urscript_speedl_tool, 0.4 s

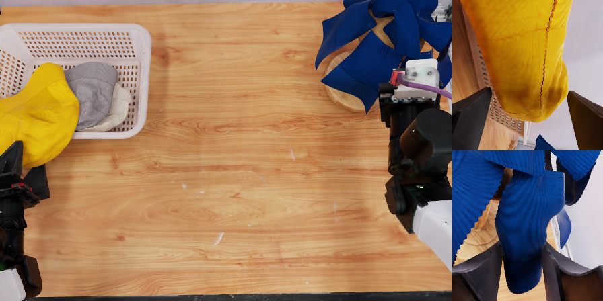R 339 640 310, 23 19 95, 90 -40 -14, 42. L -392 709 193, -23 18 96, -4 -98 18, 85. Camera 823, 0 96 28, 100 0 0

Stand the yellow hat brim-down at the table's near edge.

speedl(in_tool([0.000, 0.000, 0.000, 0.00, 0.00, 0.00]), a=5) # right
rq_move(72) # right
speedl(in_tool([0.000, -0.003, 0.000, -0.01, 0.00, -0.01]), a=5) # left
rq_move(119) # left
